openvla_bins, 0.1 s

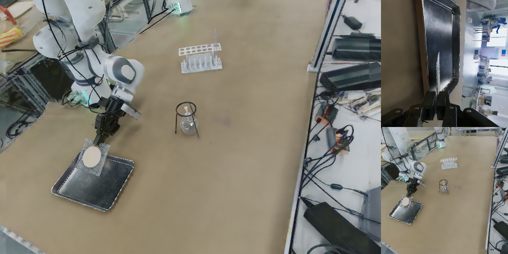R -368 60 905, -40 90 -17, -25 -29 -93, 3. Camera 737, -11 -65 -75

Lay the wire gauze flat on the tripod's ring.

128 128 128 128 128 128 2
